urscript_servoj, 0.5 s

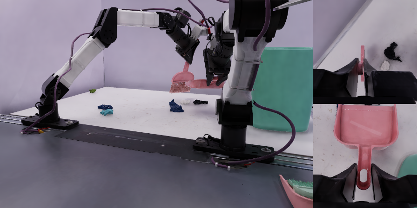R joints 16 54 37 -20 -10 -6, 270 -197 145, 71 39 -59, 46 -89 -2, 25. L joints -37 136 135 -34 -8 21, 529 -44 198, 74 -37 -57, -63 -69 -37, 8. Camera -676 -364 280, 90 37 -23, 38 -93 0
servoj([0.2759, 0.9477, 0.6437, -0.3432, -0.1757, -0.1048]) # right
rq_move(180) # right
servoj([-0.6384, 2.3702, 2.3603, -0.5982, -0.1453, 0.3641]) # left
rq_move(231) # left

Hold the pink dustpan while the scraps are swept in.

servoj([0.3567, 1.1559, 0.4217, 0.1212, -0.0341, -0.0182]) # right
rq_move(255) # right
rq_move(255) # left
